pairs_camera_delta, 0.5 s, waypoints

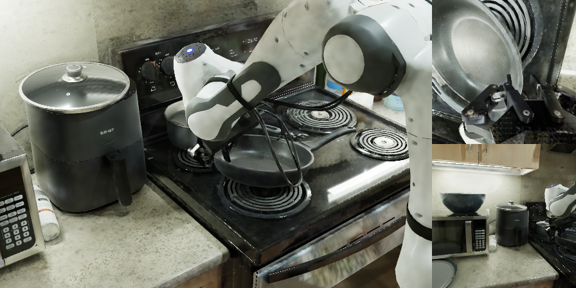R 10 46 1338, 18 68 71, -80 52 -30, 39. Camera 791, 0 -87 -50

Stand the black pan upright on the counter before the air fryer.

position x=+0 y=+9 z=+13 rotation rx=-0.8 ry=-1.7 rz=+0.9 grip=+1
